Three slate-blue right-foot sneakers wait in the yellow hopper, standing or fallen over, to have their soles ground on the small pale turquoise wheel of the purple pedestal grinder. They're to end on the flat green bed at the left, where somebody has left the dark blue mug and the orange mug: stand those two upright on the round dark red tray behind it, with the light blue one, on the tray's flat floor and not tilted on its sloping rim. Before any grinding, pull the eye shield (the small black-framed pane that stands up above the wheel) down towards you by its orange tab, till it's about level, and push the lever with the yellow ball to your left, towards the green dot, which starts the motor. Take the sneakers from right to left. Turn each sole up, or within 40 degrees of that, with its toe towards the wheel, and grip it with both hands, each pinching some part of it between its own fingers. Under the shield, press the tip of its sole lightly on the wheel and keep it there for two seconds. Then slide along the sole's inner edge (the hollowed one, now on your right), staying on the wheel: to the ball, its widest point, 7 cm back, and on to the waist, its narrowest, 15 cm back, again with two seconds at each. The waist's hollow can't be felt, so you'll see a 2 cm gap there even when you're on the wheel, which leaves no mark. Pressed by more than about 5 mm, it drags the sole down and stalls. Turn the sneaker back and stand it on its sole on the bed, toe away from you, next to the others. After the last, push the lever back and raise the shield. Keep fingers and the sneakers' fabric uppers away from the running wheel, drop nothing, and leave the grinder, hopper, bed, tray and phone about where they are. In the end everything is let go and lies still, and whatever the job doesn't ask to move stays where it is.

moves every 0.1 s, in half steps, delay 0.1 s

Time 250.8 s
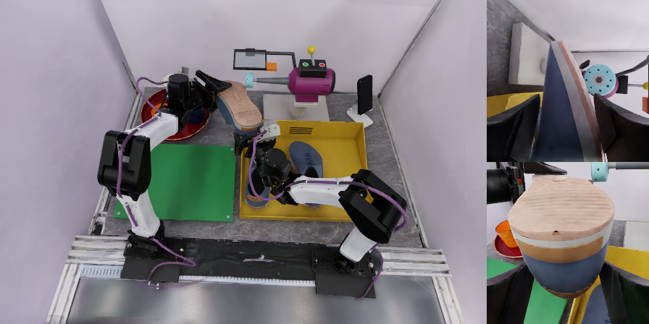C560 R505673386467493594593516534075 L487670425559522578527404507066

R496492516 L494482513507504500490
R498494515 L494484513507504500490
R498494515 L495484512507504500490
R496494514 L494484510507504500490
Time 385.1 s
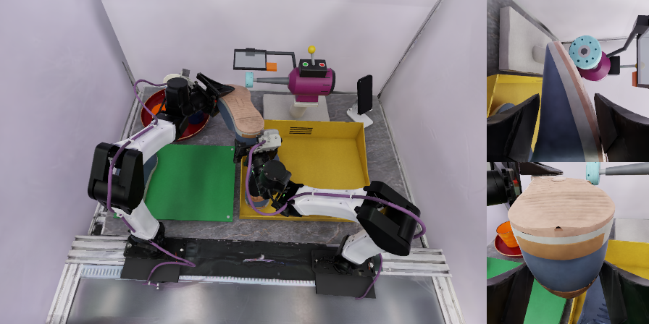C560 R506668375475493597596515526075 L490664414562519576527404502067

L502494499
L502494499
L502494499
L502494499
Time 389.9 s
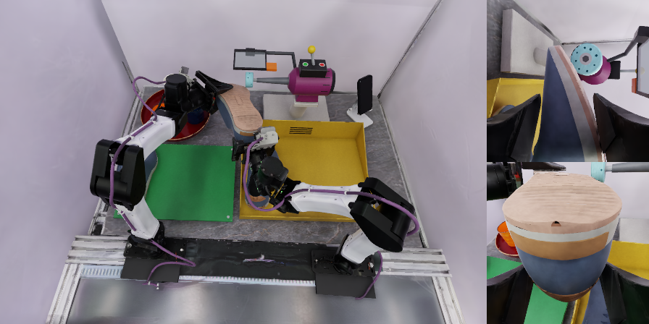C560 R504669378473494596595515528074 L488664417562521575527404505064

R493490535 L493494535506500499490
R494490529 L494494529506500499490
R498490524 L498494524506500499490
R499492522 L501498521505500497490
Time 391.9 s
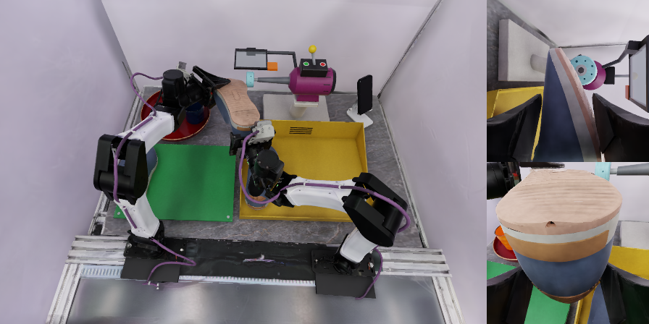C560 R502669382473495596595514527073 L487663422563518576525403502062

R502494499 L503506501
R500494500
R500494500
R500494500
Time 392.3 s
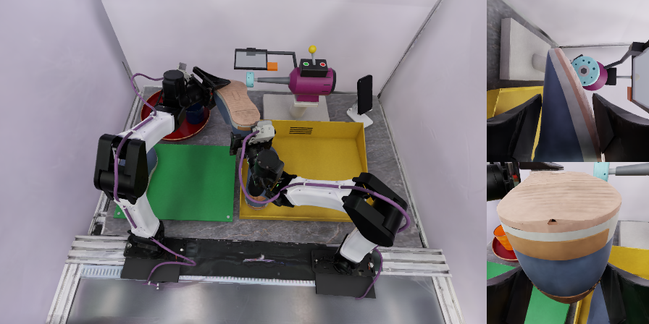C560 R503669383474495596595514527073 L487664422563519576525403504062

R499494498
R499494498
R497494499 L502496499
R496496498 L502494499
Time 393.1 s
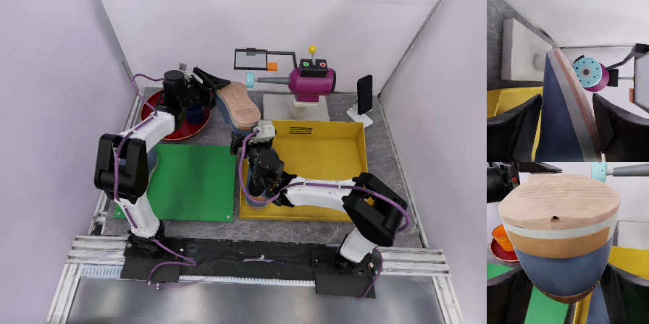C560 R503669383475495597596514526073 L487665422562520576525403505063

R493498500 L497494499
R493498500 L499494498
R493498500 L499494498
R493498500 L499494498
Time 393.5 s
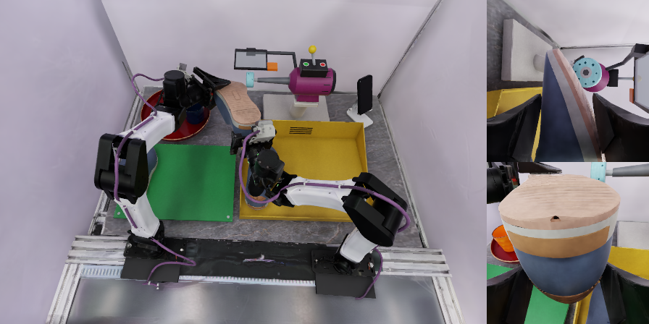C560 R503669383475494597596514525073 L487665422562520576525403504063

R493498500 L499496498
R493498500 L497494499
R493498500 L497496499
R495498499 L499496498
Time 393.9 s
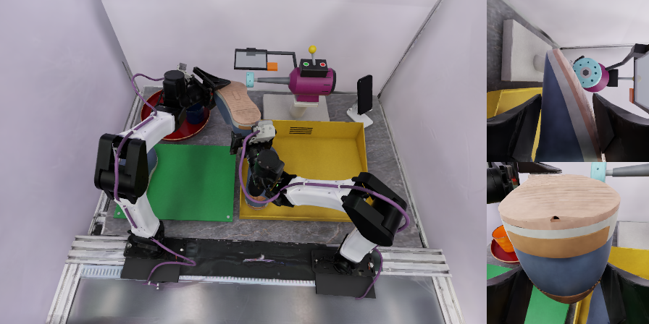C560 R503669383475494597596514525073 L487664423562519576526403504063

R495498499 L499496498
R495498499 L499496498
R496498498
R496498498
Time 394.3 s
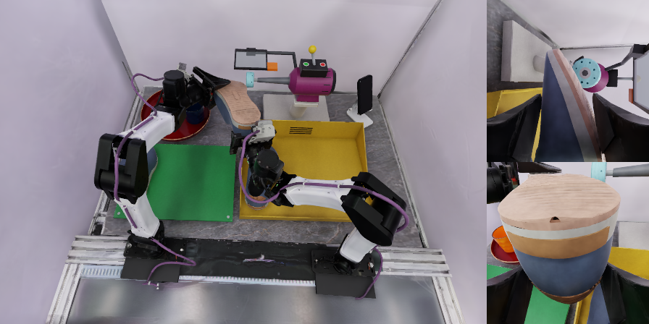C560 R503669383475494597596514525073 L486664423562519576525403503063

R496498498
R496498498
R496498498
R496498498
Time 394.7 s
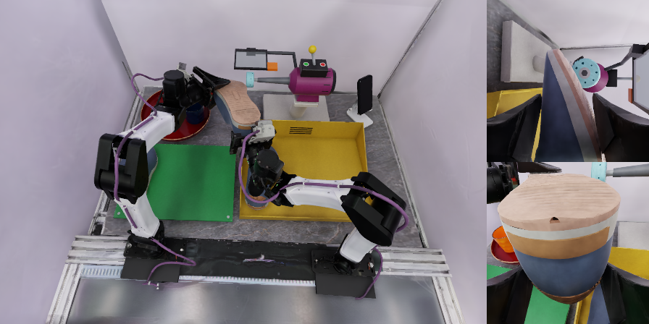C560 R503669383475494597596515525073 L486664423562519576525403503063

R496498498
hold
hold
hold
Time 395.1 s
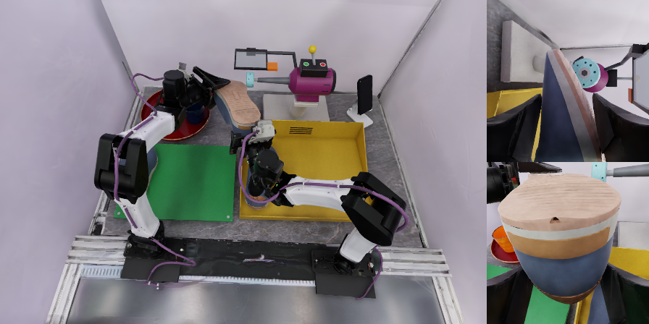C560 R503669383475494597596514525073 L486664423562519576525403503062

hold
hold
hold
hold
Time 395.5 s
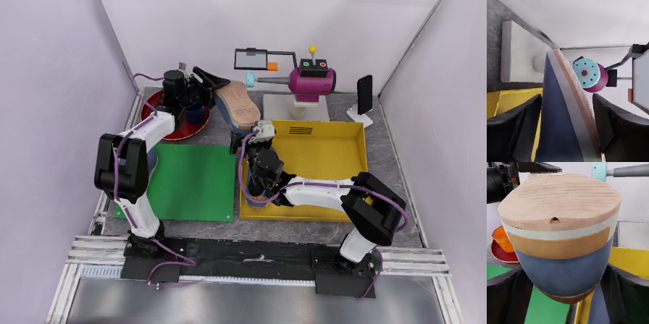C560 R503669383475494597596514525073 L486664423562519576525403503062

hold
hold
R498500501 L496500498
R497500502 L496502498
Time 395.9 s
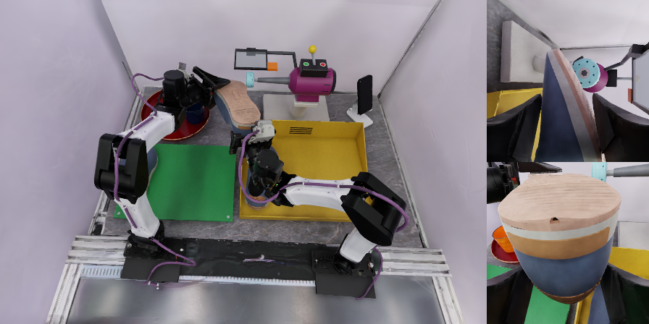C560 R503669383475494597596515525073 L486664423562519577525403503062

R497500502 L496502498
R496502500 L496502498
R496502500
R496502500
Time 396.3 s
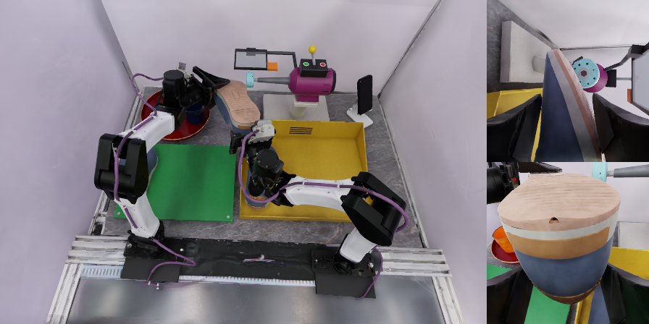C560 R503669383475494597596514525073 L486664423562518577525403503062

L496502498
L498502497
L498504497
L498504497
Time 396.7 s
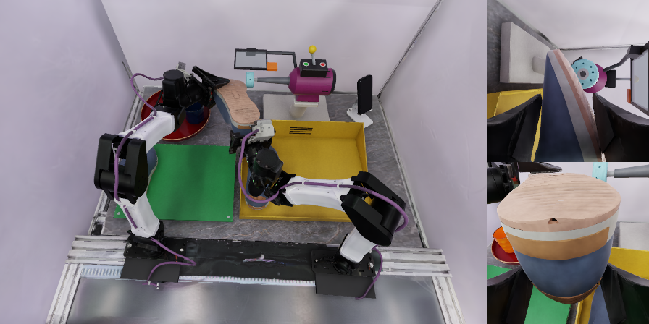C560 R503668383475494597596514526073 L486663423561518577525403503062

L498504497
L498506497
L500506496
L498506497
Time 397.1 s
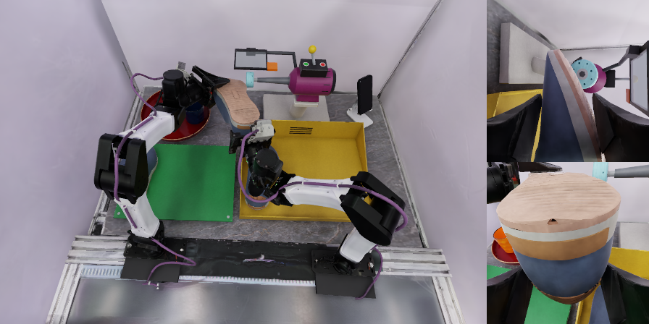C560 R502668383475494597596515526073 L486663423561517577525403502062

L498506497
L498508497
L500508496
L498508497
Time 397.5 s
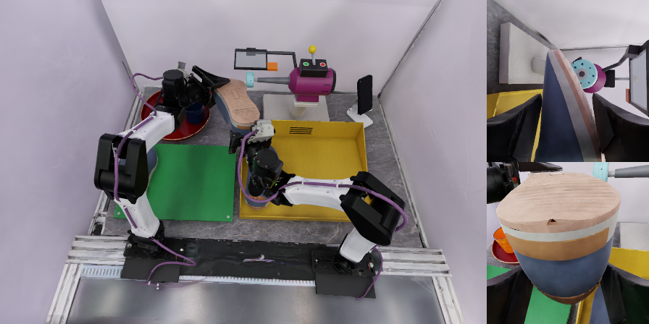C560 R502668383475494597596515526073 L486663423562517577525403502062

L498508497
L498508497
L498508497
L498508497
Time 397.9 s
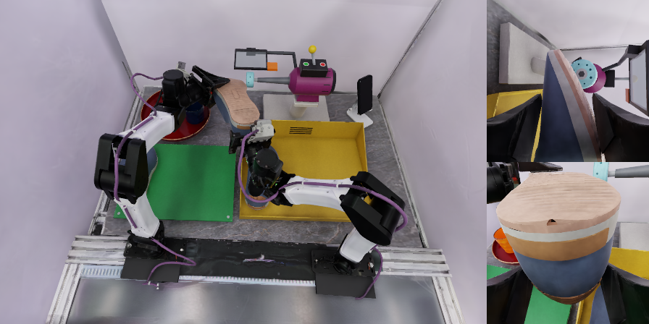C560 R502668383475494597595515526073 L486663423562517577525403502062

R500502500 L498508497
R499504503 L496510498
L496510498
L496510498
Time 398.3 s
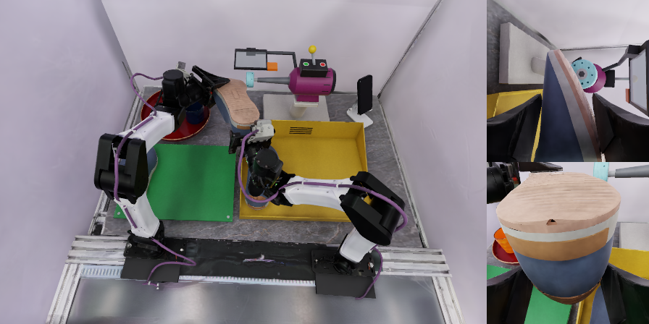C560 R502669383475494597595515526073 L486663423562517577525403502062

L496510498
L496510498
L496510498
L496510498
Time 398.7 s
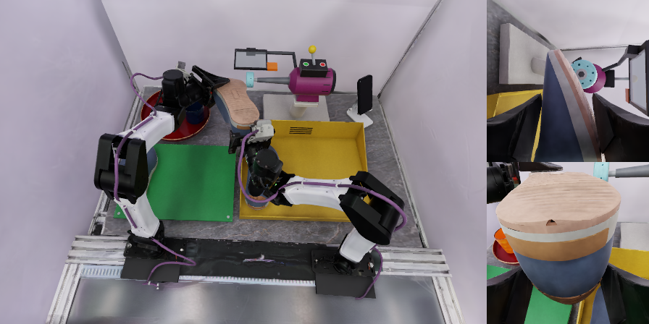C560 R502669384475493597595515526073 L486663423562517577525403501062

L498510497
L496510498
L498512497
L496512498
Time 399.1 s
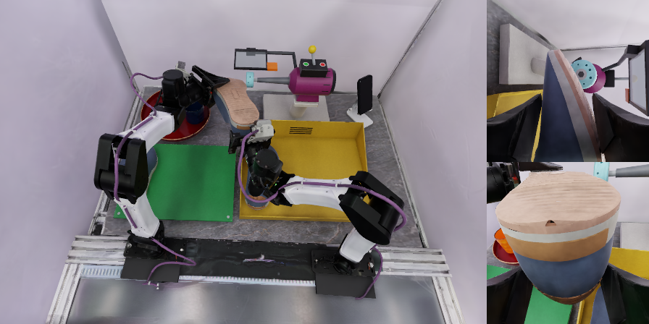C560 R502669384475493597595515526073 L486663423562517577525403501062

L498512497
L498512497
L498512497
L498512497
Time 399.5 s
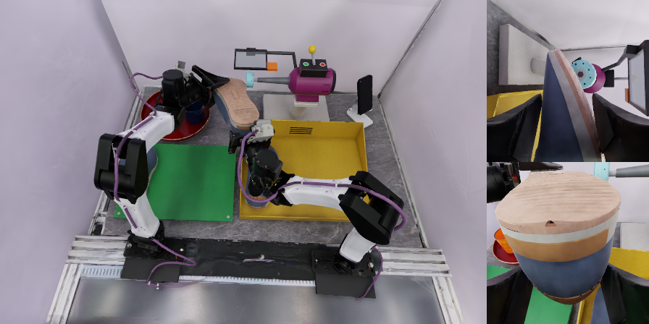C560 R502669384475493596595515526073 L486663423562516577525403501062

L498514497
L498514497
L498512497
L498512497
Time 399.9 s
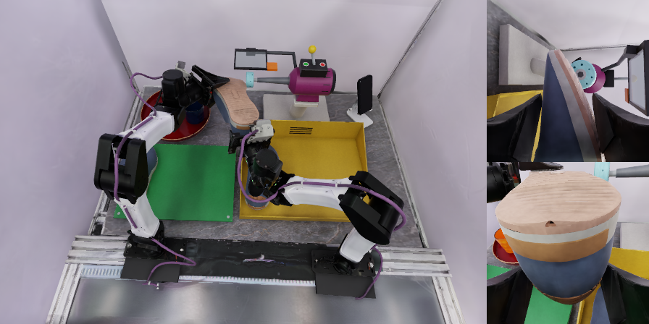C560 R502669384474493596595515526073 L486663423562516577525403501062

L498512497
L498514497
L497514499
R501502502 L497514499
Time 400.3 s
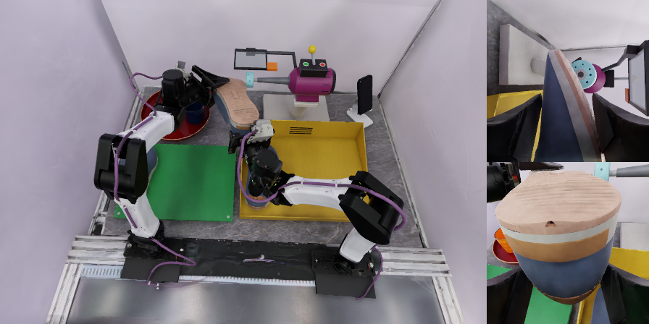C560 R502669384474494596595515526073 L486663423562516577525403501062

L497512499
L497512499
L497512499
L497512499
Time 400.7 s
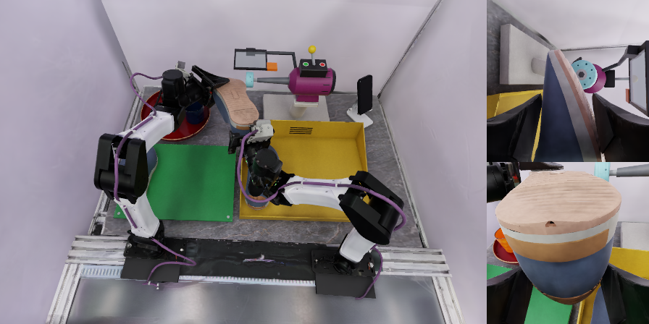C560 R502669384474494596595515526073 L486663423562517577525403501062

L497510499
L498510501
L498510501
L500510500
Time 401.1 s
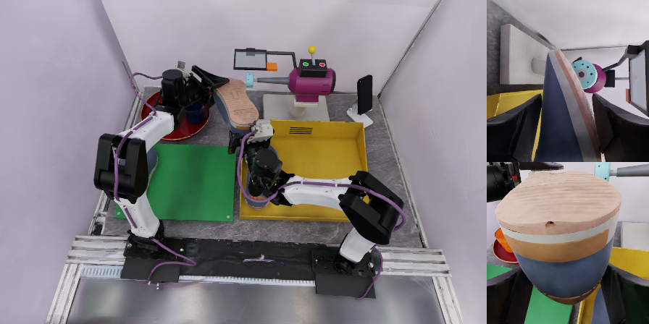C560 R502669384474494596595515527073 L486663423562517577525403501062

L500510500
L500510500
L500510500
L500510500
L500508500
L500508500
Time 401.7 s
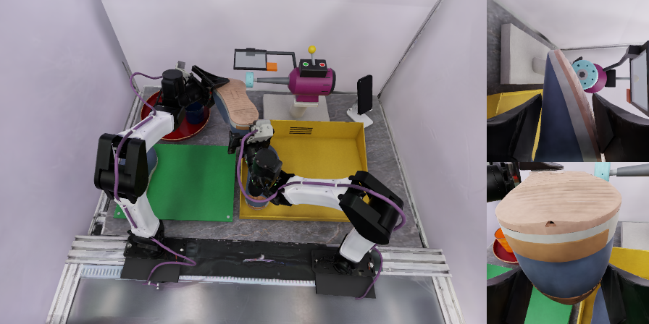C560 R502669384474494596595515526073 L486663423562517577525403501062

L499506498
L499506498
L499504498
hold
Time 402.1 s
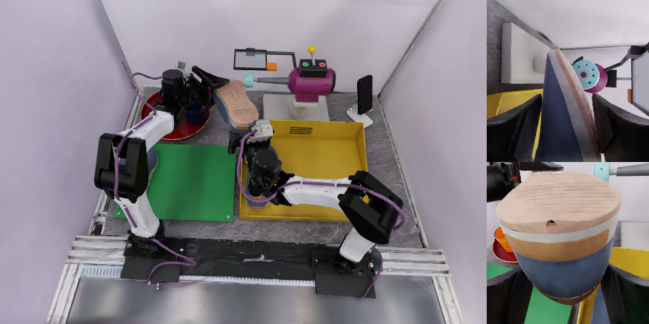C560 R502669384474494596595515526073 L486664423562518576526403502062

hold
hold
hold
hold
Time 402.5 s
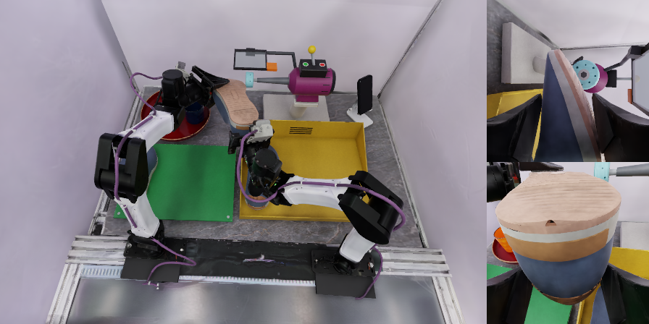C560 R502669384474494596595515526073 L486664423562518576526403502062

hold
hold
hold
hold
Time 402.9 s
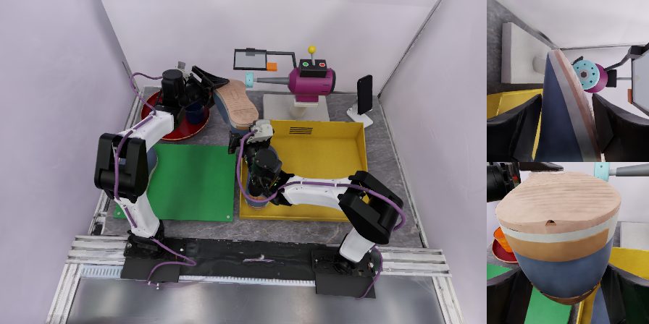C560 R502669384474494596595514526073 L486664423562518576525403502062

hold
hold
hold
hold
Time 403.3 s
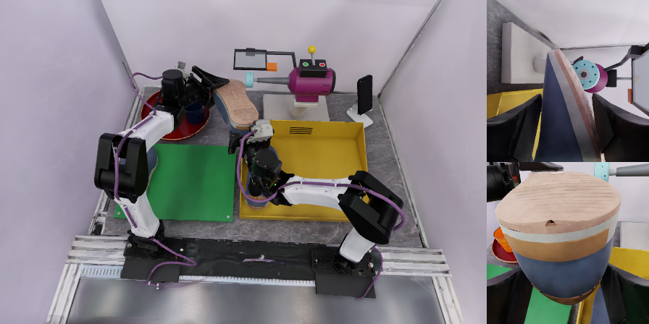C560 R502669384474494596595514526073 L486664423562518576526403502062

hold
hold
hold
hold
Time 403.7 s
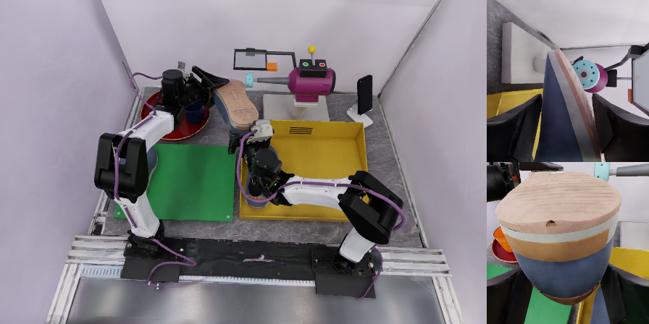C560 R502669384474494596595514526073 L486664423562518576526403502062

hold
hold
hold
hold
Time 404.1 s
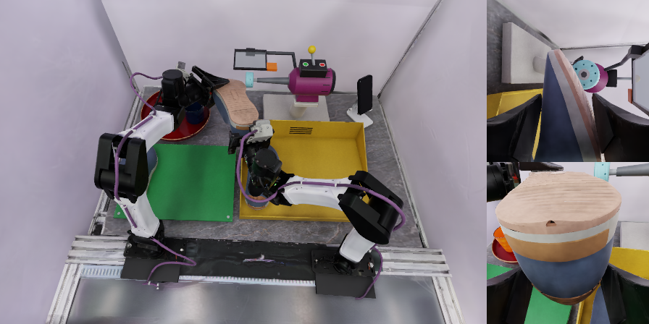C560 R502669384474494596595514526073 L486664423562518576526403502062

hold
hold
hold
hold
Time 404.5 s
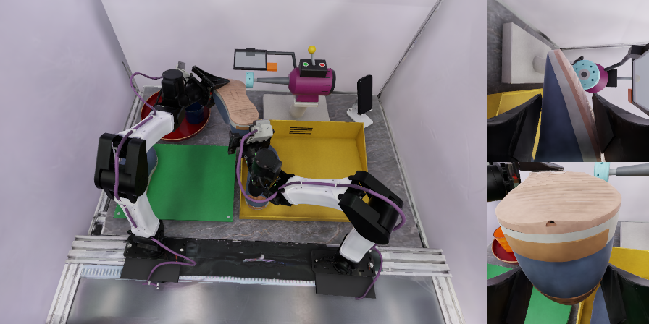C560 R502669384474494596595514526073 L486664423562518576526403502062

hold
hold
hold
hold
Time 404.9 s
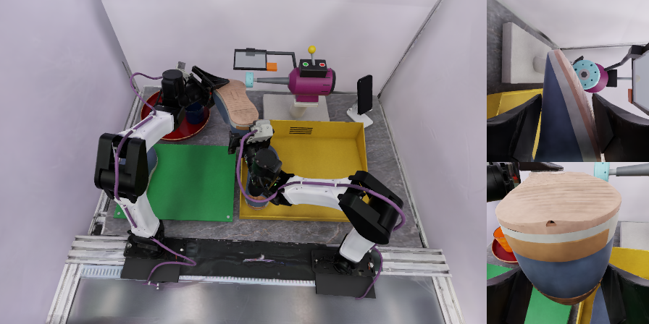C560 R502669384474494596595514526073 L486664423562518576526403502062

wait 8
R499500505 L499502505
R498502508 L498504508
R496504514 L496506514
R497504518 L497508518
R494506522 L496508521
R494506525 L494508525
R492502526 L494502525
R492498526 L495496526
